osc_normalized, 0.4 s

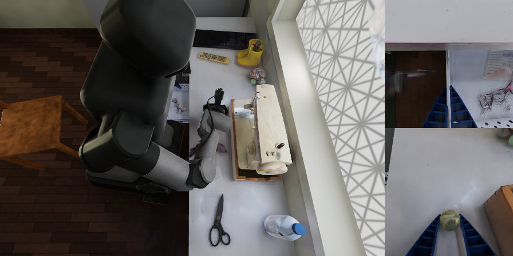R 239 207 37, 1 68 -74, 100 -2 -1, 31. L 4 380 -67, 43 -2 -90, 15 -98 9, 3. Camera 194 -336 980, -6 39 -92, 99 15 0

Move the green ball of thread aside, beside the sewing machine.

[0.134, -0.581, 0.201, 0.039, 0.097, -0.089, 0.60, 0.000, 0.000, 0.000, 0.000, 0.000, 0.000, 1.00]
